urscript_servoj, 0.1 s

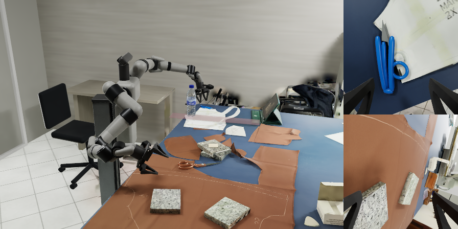R joints 38 42 85 -99 3 -56 -72, 301 -566 112, 86 6 -50, 50 3 86, 90. L joints -53 76 -46 -77 26 32 -64, 492 505 66, 23 -20 -95, -63 -78 1, 66. Torso joints 704. Base. Camera 448 -1802 793, -8 94 -34, 100 8 0
servoj([0.6622, 0.7307, 1.4829, -1.7340, 0.0437, -0.9753, -1.2523]) # right
rq_move(0) # right
servoj([-0.9217, 1.3266, -0.8045, -1.3384, 0.4615, 0.5539, -1.1176]) # left
rq_move(67) # left
set_torso([0.704])
set_base([0.000, 0.000, 0.0000])

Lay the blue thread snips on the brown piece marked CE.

servoj([-0.9180, 1.3301, -0.8050, -1.3370, 0.4629, 0.5494, -1.1171]) # left
rq_move(63) # left
